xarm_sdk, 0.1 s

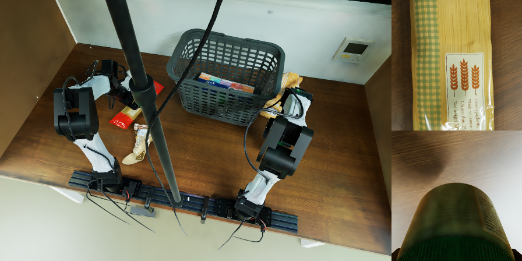R 271 -328 112, -8 2 -100, -20 -98 0, 68. L 378 303 94, 42 -17 -89, -38 -93 0, 118. Camera -222 -116 963, 49 10 -86, 20 -98 0
right.set_servo_cartesian([270.8, -327.6, 112.2, -179.8, 4.5, -11.6])
right.set_gripper_position(482)
left.set_servo_cartesian([377.5, 302.6, 93.9, -179.8, -27.3, -22.4])
left.set_gripper_position(844)

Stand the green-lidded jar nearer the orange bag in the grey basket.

right.set_servo_cartesian([269.7, -328.2, 144.3, -179.7, 1.5, -12.9])
right.set_gripper_position(192)
left.set_servo_cartesian([377.5, 302.7, 94.0, -179.9, -27.2, -22.3])
left.set_gripper_position(850)
